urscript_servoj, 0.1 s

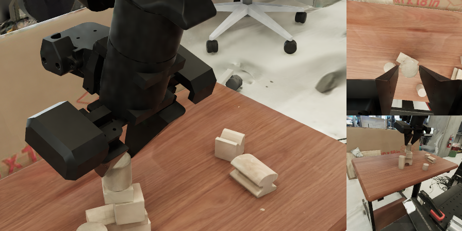R joints 8 123 112 -62 0 0, 483 65 121, 29 4 -96, 13 -99 0, 36. Camera 112 319 457, 63 -56 -54, -66 -75 0
servoj([0.1354, 2.1528, 1.9613, -1.0771, 0.0048, -0.0012])
rq_move(147)

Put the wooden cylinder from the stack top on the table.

servoj([0.1357, 2.1525, 1.9533, -1.0695, 0.0048, -0.0010])
rq_move(191)
